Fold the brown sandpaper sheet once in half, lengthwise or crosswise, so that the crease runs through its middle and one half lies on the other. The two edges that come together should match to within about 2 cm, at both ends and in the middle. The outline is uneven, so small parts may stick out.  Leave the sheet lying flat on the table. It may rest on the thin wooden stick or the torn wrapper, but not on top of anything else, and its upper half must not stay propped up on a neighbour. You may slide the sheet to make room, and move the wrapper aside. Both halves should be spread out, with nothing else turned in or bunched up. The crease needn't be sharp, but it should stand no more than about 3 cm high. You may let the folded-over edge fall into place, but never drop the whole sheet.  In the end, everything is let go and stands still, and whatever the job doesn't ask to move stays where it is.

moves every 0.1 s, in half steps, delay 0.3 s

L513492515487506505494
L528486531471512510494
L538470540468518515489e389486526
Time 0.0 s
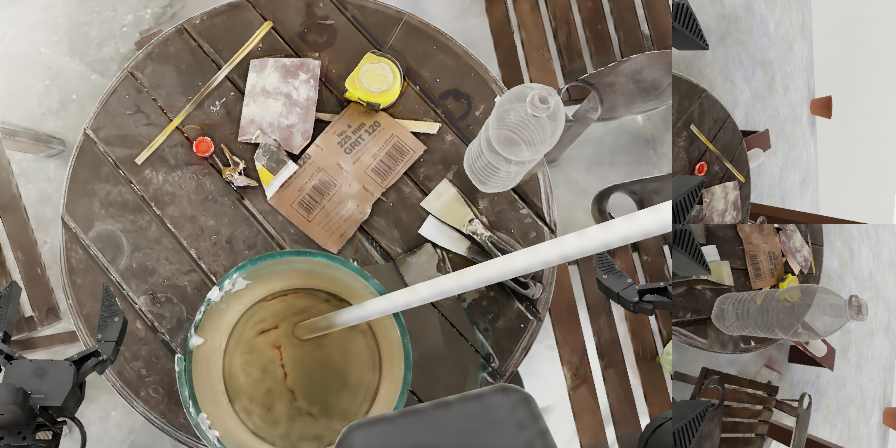C579 R586762303462560571587497549108e614711171 L413765288502527596600500498108e452743153

L541470538470520516492e383488547
L541474536469522518489
L542476538472520516492
L546478539474522517489
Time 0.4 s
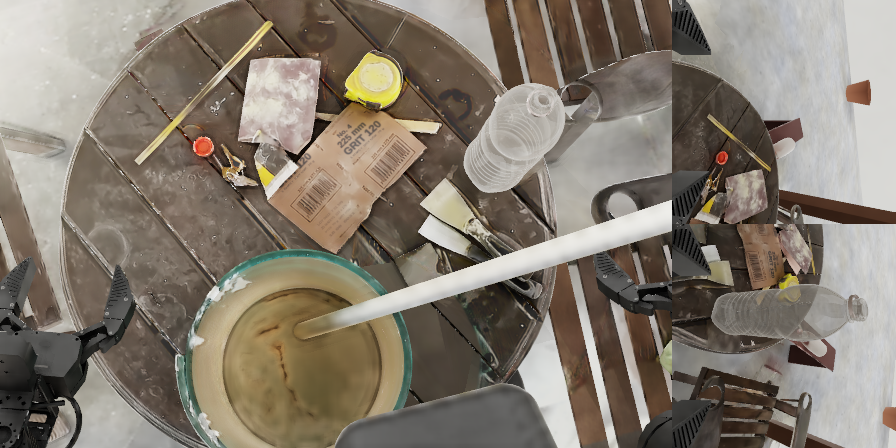C579 R586762303462560571587497549108e614711171 L419764293508547588599504489101e438741157

L549482538474524517492
L549484536474524517489
L549488536474524517492
L549492536476526517488e432436636
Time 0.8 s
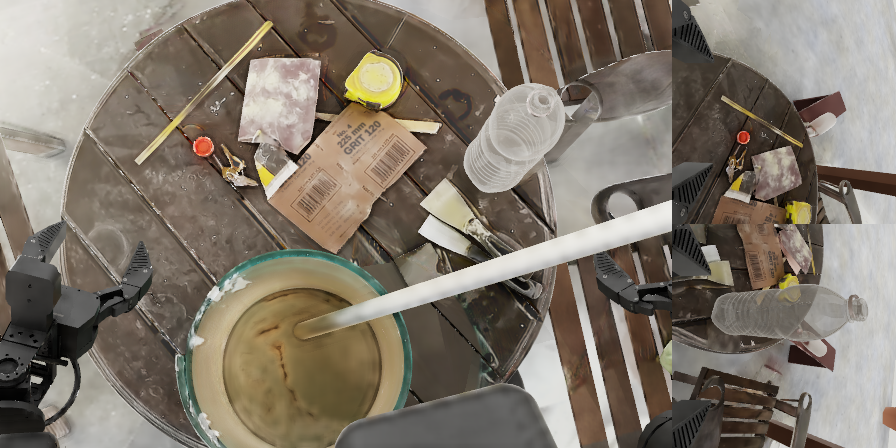C579 R586762303462560571587497549108e614711171 L428762299514567573596510472090e417739175

L550494534476528517491e428400625
L538500529475526519488
L536504529477526519492
L546508525478528517489
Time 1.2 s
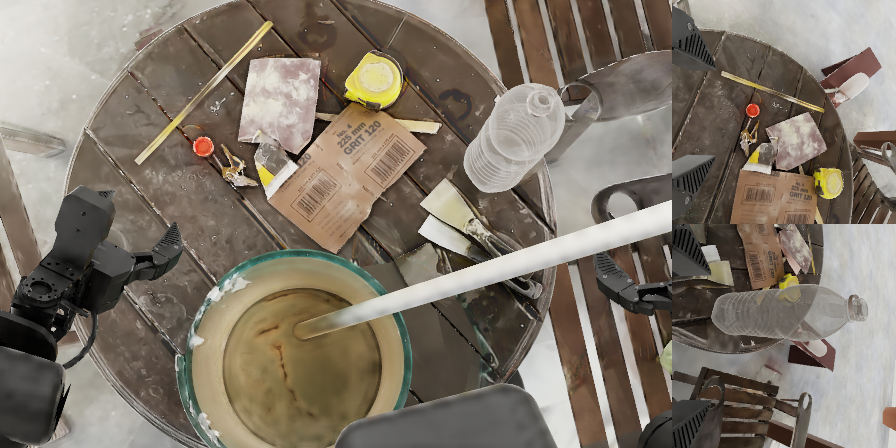C579 R586762303462560571587497549108e614711171 L439761305518581556587512453078e402730202

L547510521478530517492
L547514521478532515488
L547516521480532516491
L548520515482534516489
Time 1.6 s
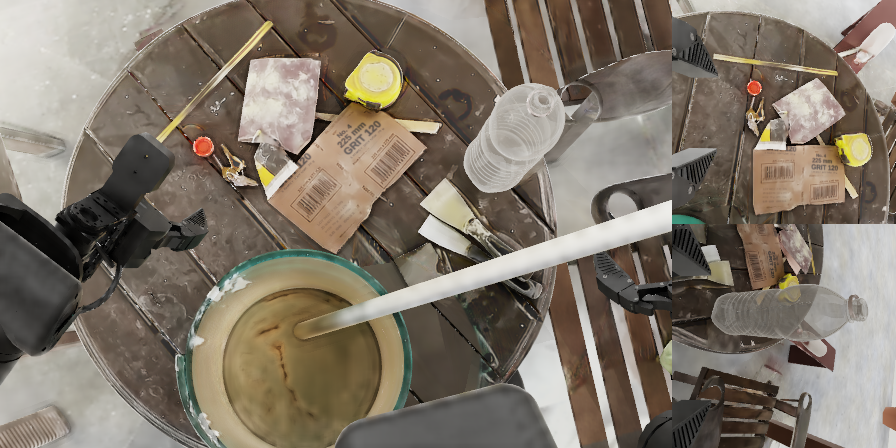C579 R586762303462560571587497549108e614711171 L449763309518591537575512435067e396711224

L546524513482534514492
L540528511484534515489
L539528511484534515492e543438565
L537532508485536513489e548444560
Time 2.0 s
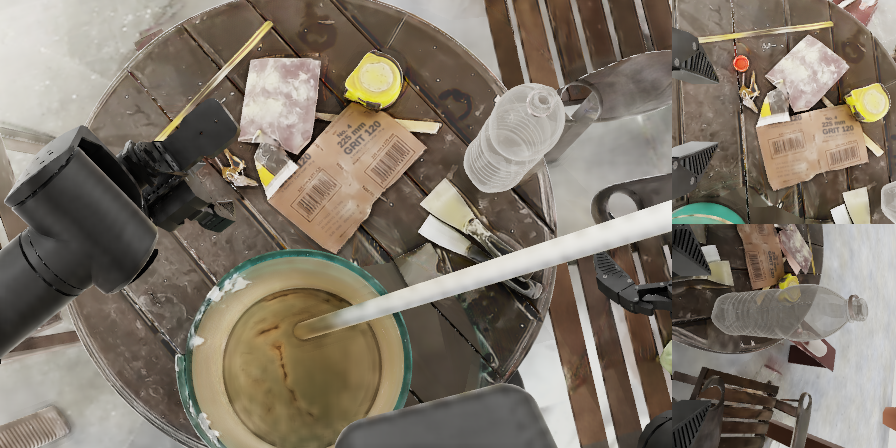C579 R586762303462560571587497549108e614711171 L459767313515597520556508417055e402700242

L531532509487536513492
L527536506489534514491
L532538505489536512494
L528540504490536510500
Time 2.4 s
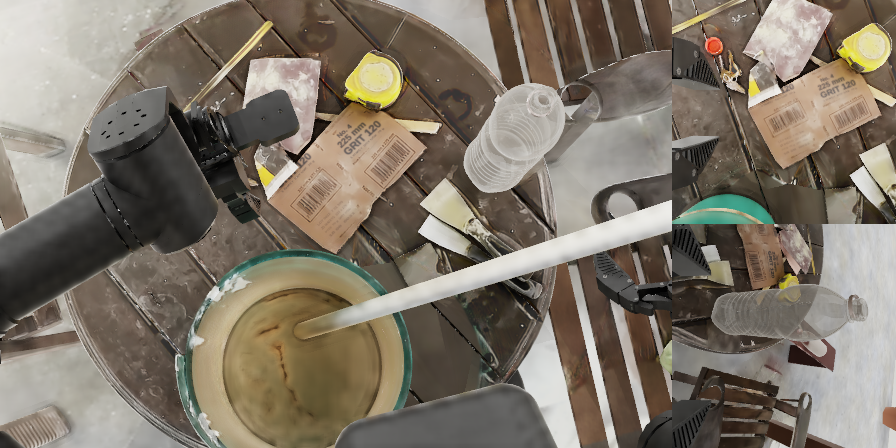C579 R586762303462560571587497549108e614711171 L469773314511599506532502405044e411690255

L526542502490536510500
L522542501490538508500
L523544499490538508500
L516546500490536506500
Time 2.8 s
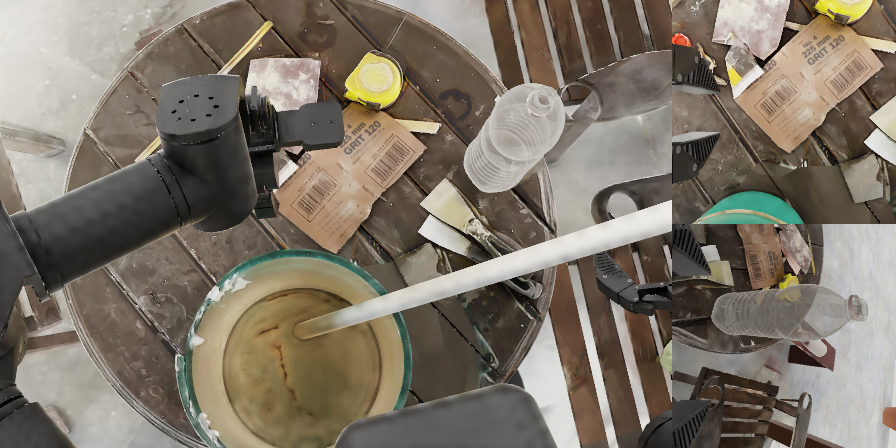C579 R586762303462560571587497549108e614711171 L476780315503600496506496400038e421687263

L519550496490538506500
L513552495492538506500
L514552491493538505500e532538511
L508550492493534503500e523542505
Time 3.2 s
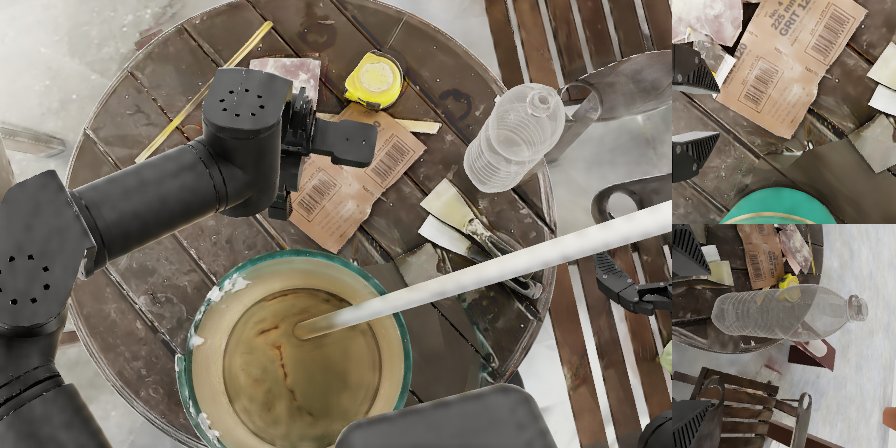C579 R586762303462560571587497549108e614711171 L481789315497599489478489403037e430689268

L510544490494530501500
L508534494496524501500
L501520496498512502500
L498518498498510500500
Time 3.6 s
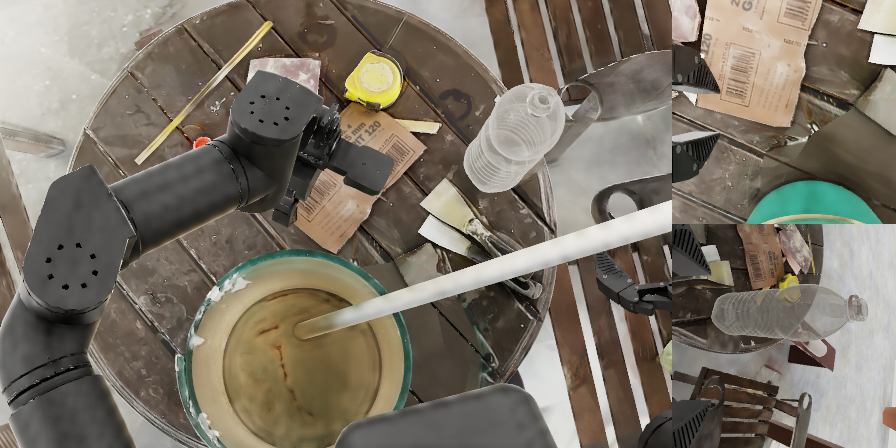C579 R586762303462560571587497549108e614711171 L483798314491599487454484413037e436695271

L501518496498512500500e503524497
L501520494498512502500e505528497
L505516495496510499500
L504514499498510500500
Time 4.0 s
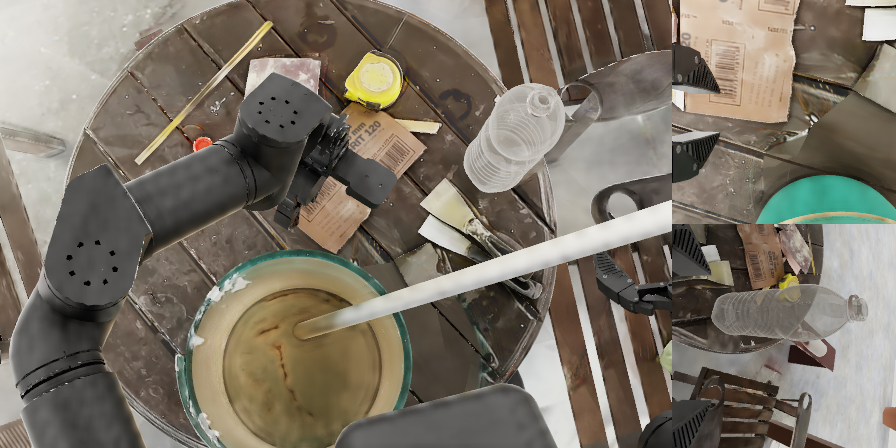C579 R586762303462560571587497549108e614711171 L484803313489598486445482419037e439698271

L502514498498510500500
L501514496498510500500
L500510498e499516496
L500504500e497514495
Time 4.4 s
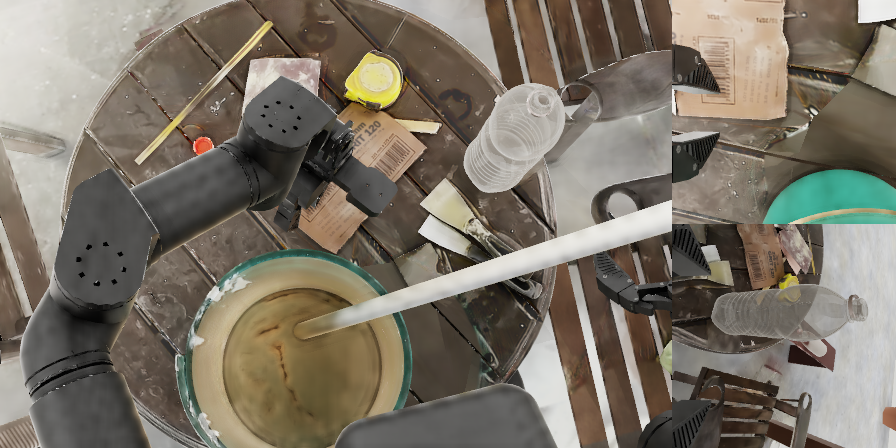C579 R586762303462560571587497549108e614711171 L484806312488598485438481423037e440702271

hold
hold
hold
hold
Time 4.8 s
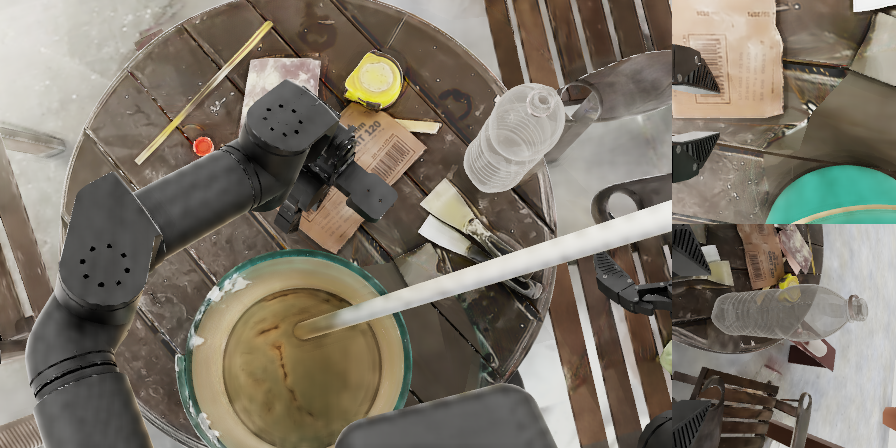C579 R586762303462560571587497549108e614711171 L485807312487598485436481426037e440704270

L501506496
L501510494502500498500
L501510494
L500512492
L500514492502500498500
L500512492e486518491
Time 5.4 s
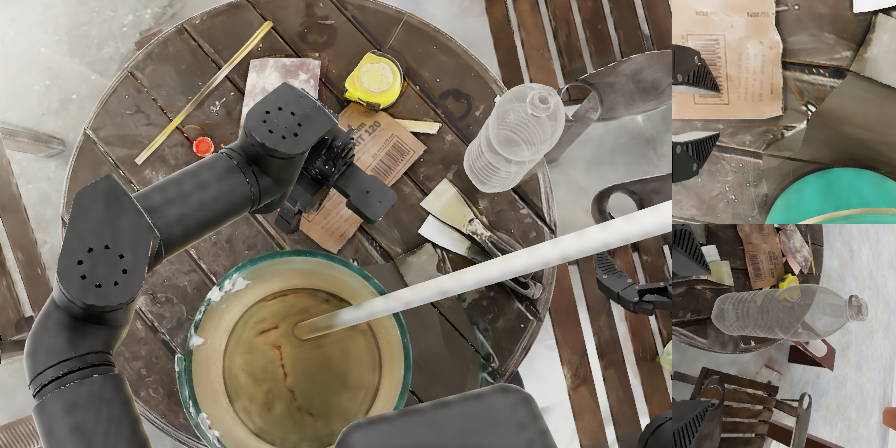C579 R586762303462560571587497549108e614711171 L485808312488598486436482426037e440704270

L498512491e486520489
L507512489501500496500
L504510493
L501510496
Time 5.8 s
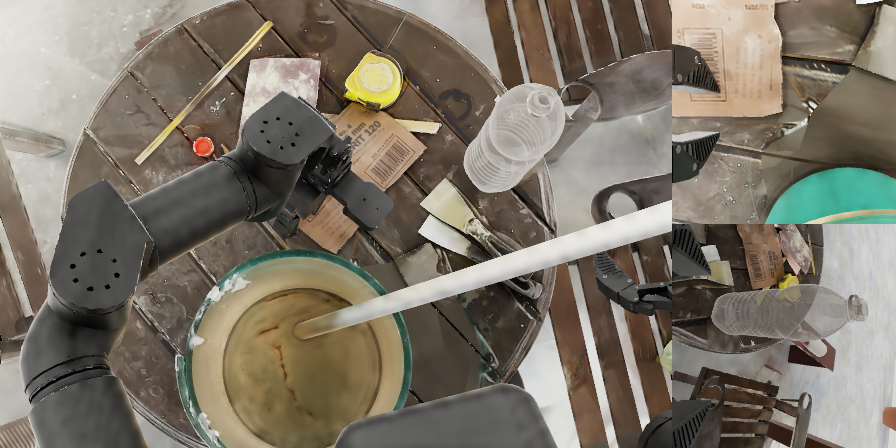C579 R586762303462560571587497549108e614711171 L484810311488599488436483425037e438706269

L502512498
L500512500
L502514498
L502514498e501520494
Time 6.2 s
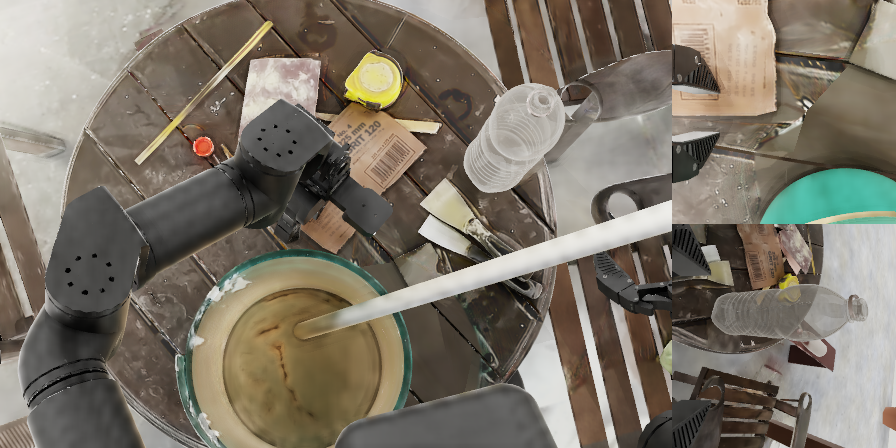C579 R586762303462560571587497549108e614711171 L484812310490599488435484425037e437708268

L502512498e502520492
L500500500
L500500500
hold
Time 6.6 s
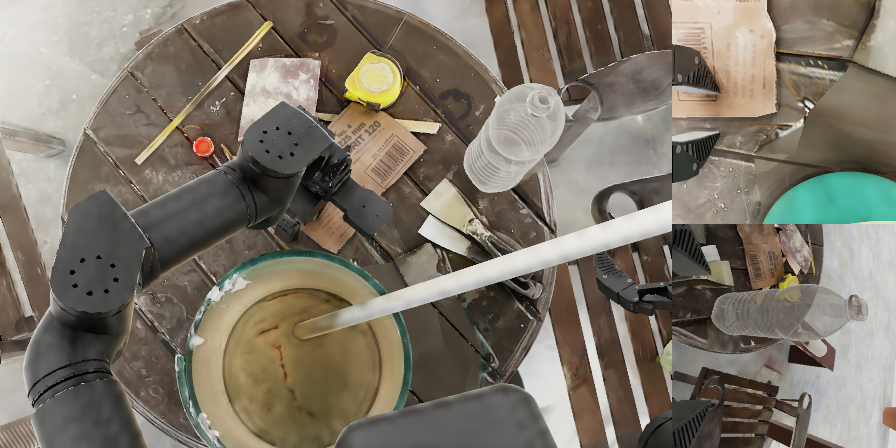C579 R586762303462560571587497549108e614711171 L484814310489599488435484426037e438710268

hold
L500502500500500500463
L498502498500500500463
L497504495500500502472
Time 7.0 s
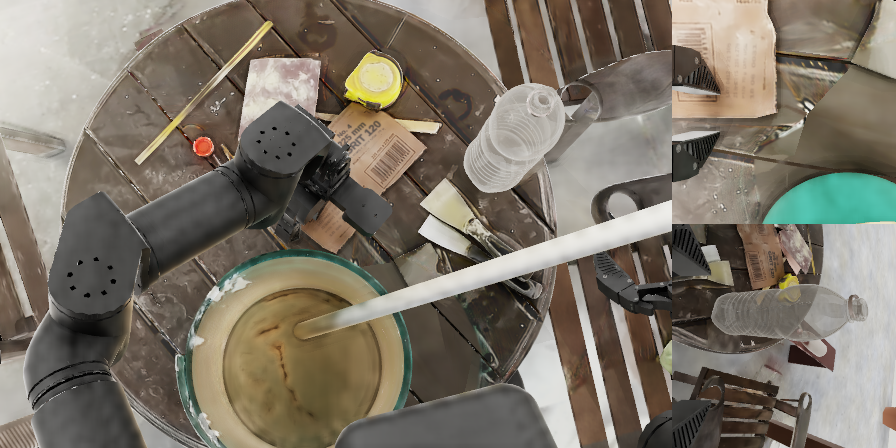C579 R586762303462560571587497549108e614711171 L484814310490599488435484425036e438711267

L498504498500500502490
L498502498500500502492
L498502498500500500492
L498502498500500500492
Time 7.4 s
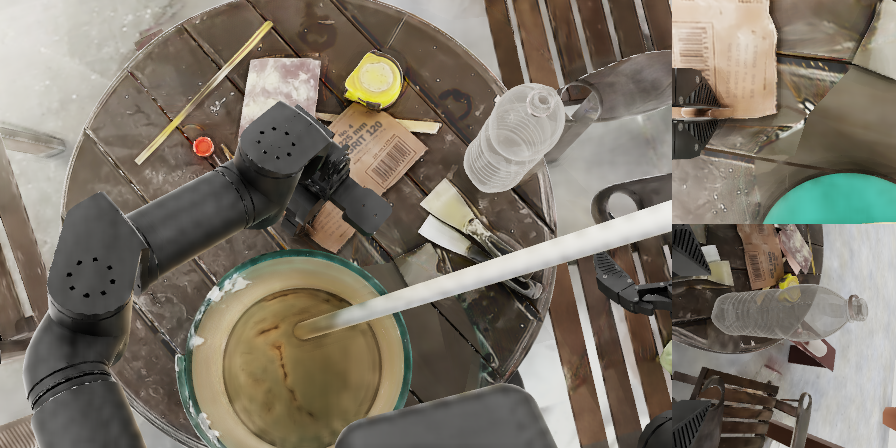C579 R586762303462560571587497549108e614711171 L484814310490599488435484425008e437711267

hold
hold
hold
L502470498
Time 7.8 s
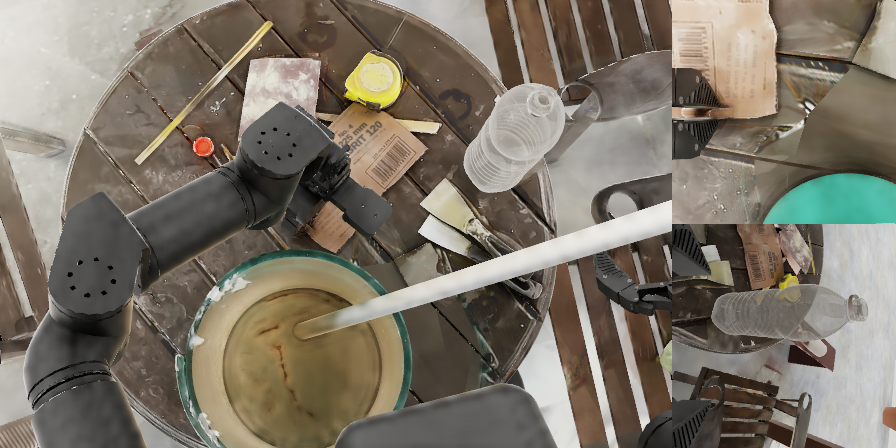C579 R586762303462560571587497549108e614711171 L484814310489599488435484425008e437710267

L504440499
L509418504
L511416507
L513416507
L513416507e480476497
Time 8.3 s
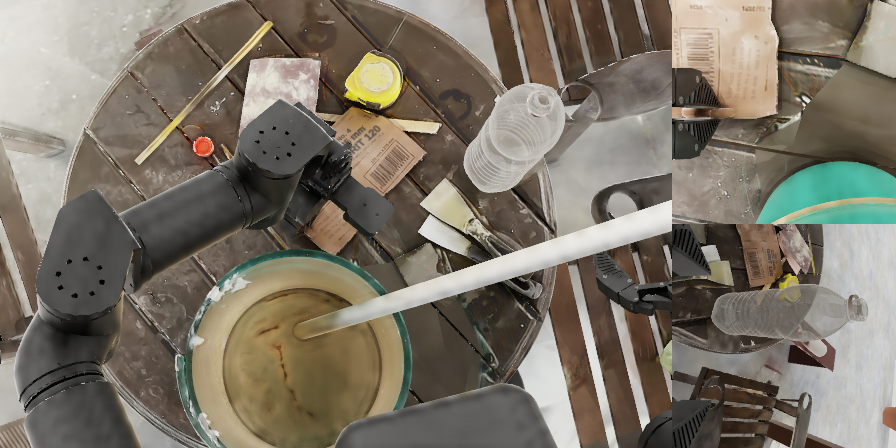C579 R586762303462560571587497549108e614711171 L484807309489599487436483425009e435708267

L519420517505500495492e484480498
L527426525508500492492
L538448541508502492492
L547468554508500494492
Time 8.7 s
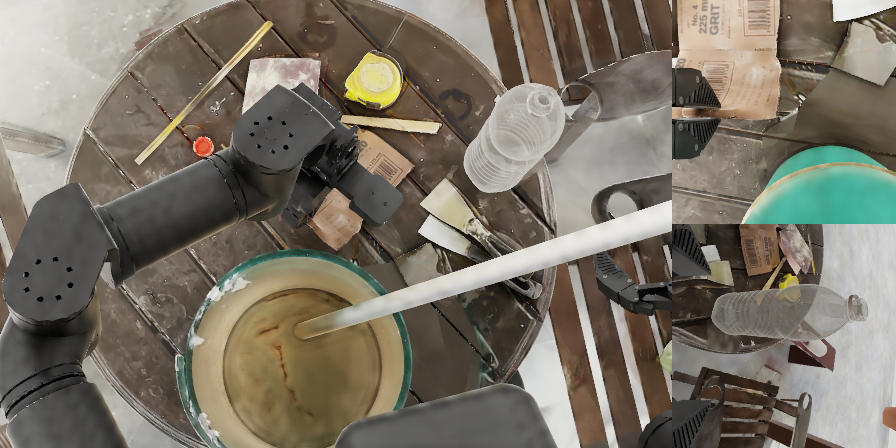C579 R586762303462560571587497549108e614711171 L486792309489599488435484425009e432701268

L551496557508500494492
L549512556508500494492
L529514535505498497492
L526522531505498495492
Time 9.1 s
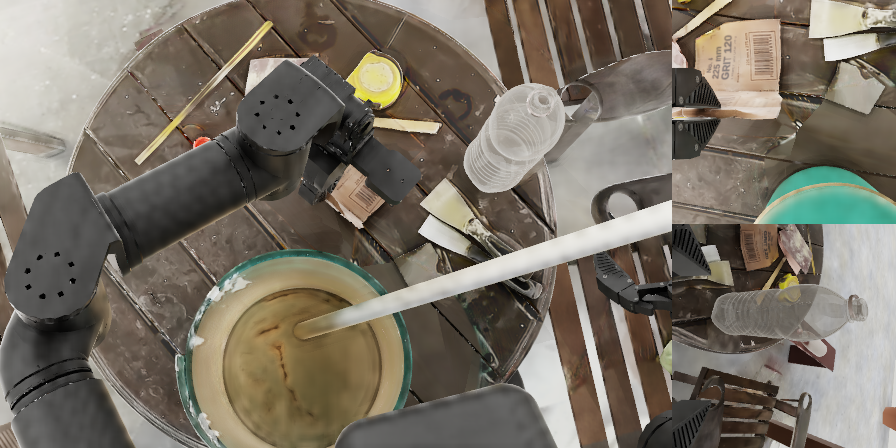C579 R586762303462560571587497549108e614711171 L494784317494600493434491425009e436699270

L532536540506500493492
L525526526
L518534521502500498492
L519552525505500497492e540540497
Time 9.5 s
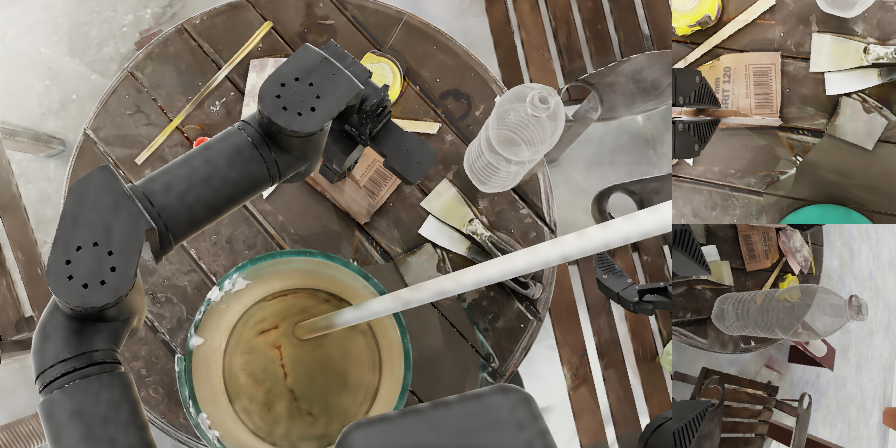C579 R586762303462560571587497549108e614711171 L501789325497600497434496425009e444702272

L515542514e530536495
L508514502498498498517
L503496505500498500517
L503494503500500500515
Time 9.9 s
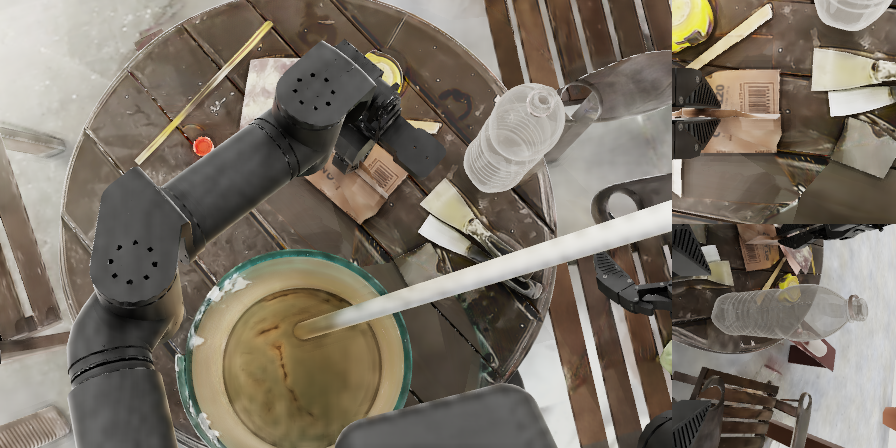C579 R586762303462560571587497549108e614711171 L504797330499600500433499426009e451707272

L503496503500500500507
L502496502
L502496500
hold
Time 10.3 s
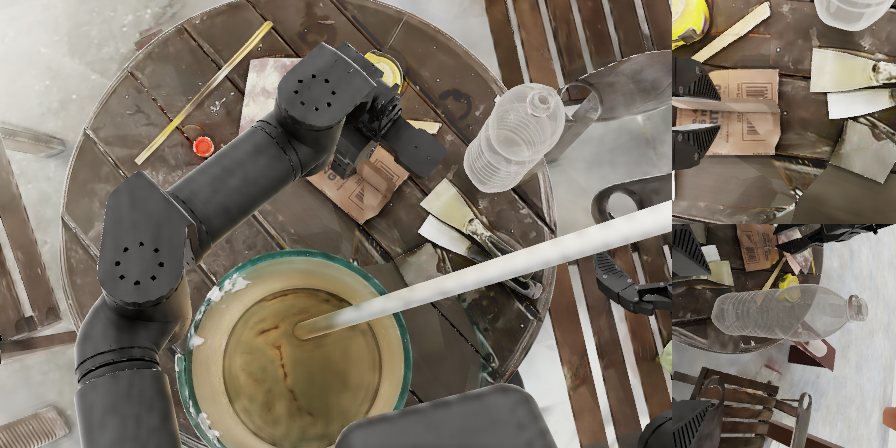C579 R586762303462560571587497549108e614711171 L505798330499600499434499425023e452709272

hold
L500470502500498500522
L500444502500500500522
L495414503502500498540
